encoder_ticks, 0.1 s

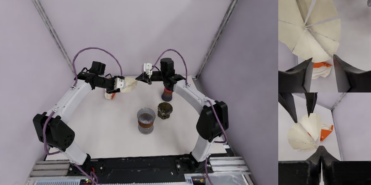R joints 22 104 93 -7 -56 -44, 417 8 309, 17 97 -16, 87 -7 49, 0. L joints -17 97 96 -52 35 76, 395 121 253, 33 -70 -64, -87 5 -50, 40. Camera -118 1 808, 65 0 -76, -2 -100 -1
2302,3227,3107,1968,1407,1546,0,1859,3149,3143,1458,2447,2918,40

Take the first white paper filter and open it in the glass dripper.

2303,3226,3106,1973,1406,1546,0,1838,3128,3114,1473,2446,2905,40
